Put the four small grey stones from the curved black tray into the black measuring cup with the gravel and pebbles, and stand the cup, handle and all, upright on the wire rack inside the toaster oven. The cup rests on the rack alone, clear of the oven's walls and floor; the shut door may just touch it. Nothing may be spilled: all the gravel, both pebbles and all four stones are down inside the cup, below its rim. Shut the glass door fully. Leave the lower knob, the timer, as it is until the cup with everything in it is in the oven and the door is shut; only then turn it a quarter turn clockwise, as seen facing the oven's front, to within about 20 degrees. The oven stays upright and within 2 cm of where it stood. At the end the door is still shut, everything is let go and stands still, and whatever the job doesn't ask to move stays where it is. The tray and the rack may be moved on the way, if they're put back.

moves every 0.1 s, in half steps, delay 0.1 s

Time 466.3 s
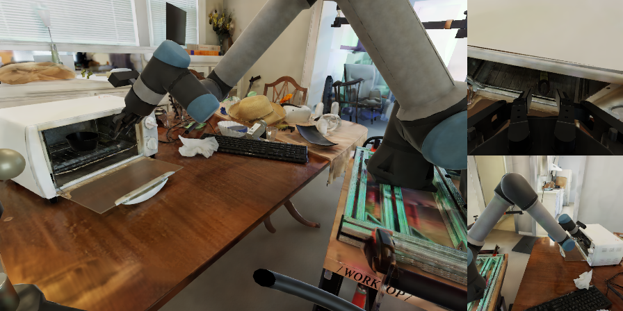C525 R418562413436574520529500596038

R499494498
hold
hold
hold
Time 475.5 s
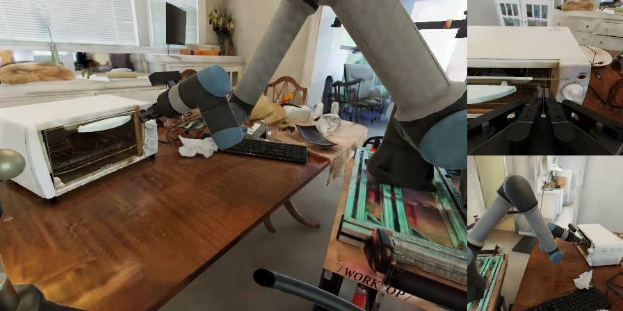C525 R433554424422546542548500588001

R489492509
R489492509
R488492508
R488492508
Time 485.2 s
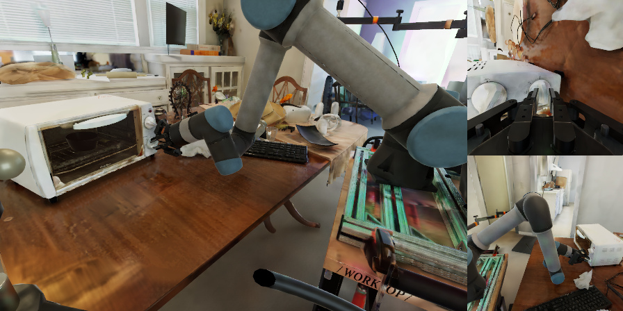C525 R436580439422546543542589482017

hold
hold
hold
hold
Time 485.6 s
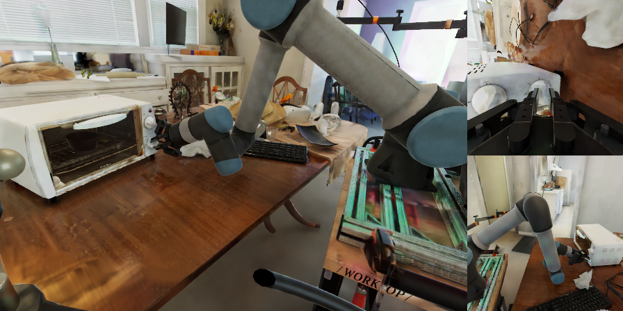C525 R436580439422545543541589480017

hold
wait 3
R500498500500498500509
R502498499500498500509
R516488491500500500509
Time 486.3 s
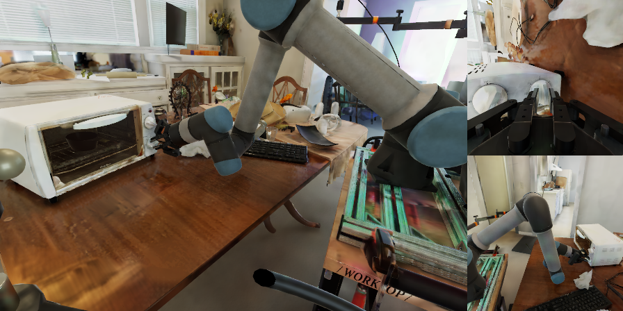C525 R435580439422545544540589480017

R532476483500500500509
R556458472
R575442461
R577438458
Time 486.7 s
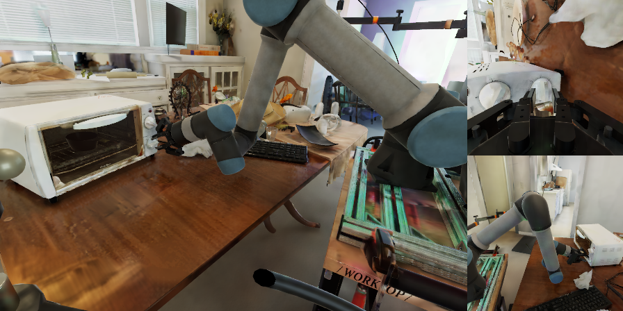C525 R438577437422545543540589480026

R576440459
R556454470
R539470480
R524482489
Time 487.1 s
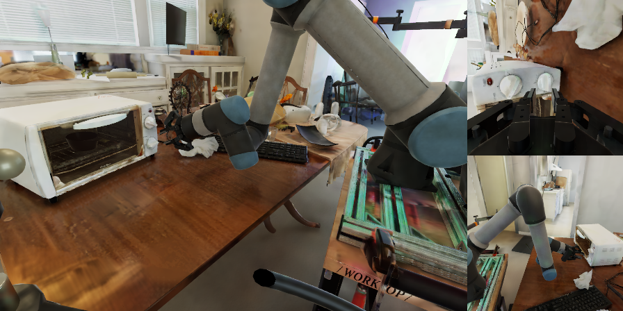C525 R447571432422545543540589480026

R513490494
R507494497
R504496498
R502498499
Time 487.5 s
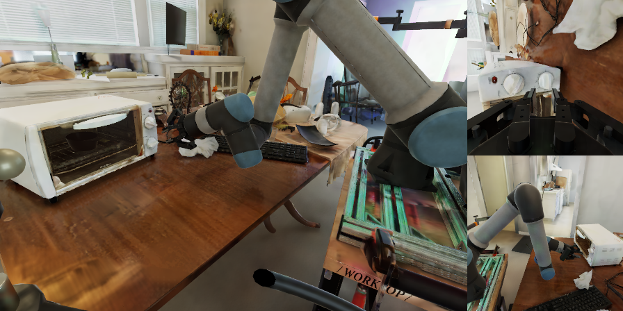C525 R449569431422545543540589480026

hold
hold
hold
hold
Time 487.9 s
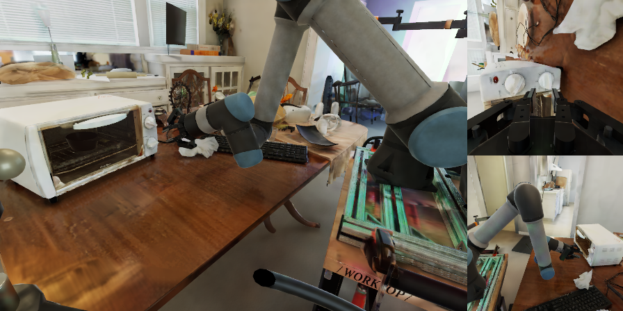C525 R449569431422545544540589480026

hold
hold
hold
hold
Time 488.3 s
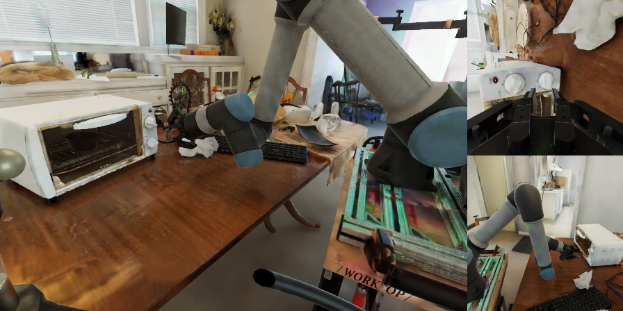C525 R449569431422545544540589480026

hold
hold
hold
hold
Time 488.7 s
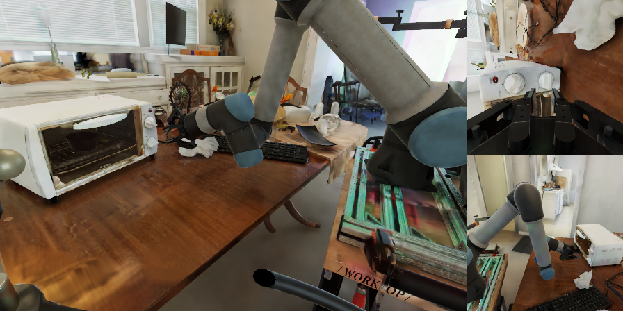C525 R449569431422545544540589480026

hold
hold
hold
hold
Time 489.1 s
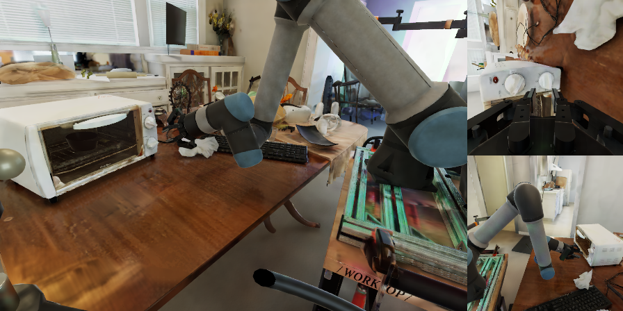C525 R449569431422545544540589480026

done
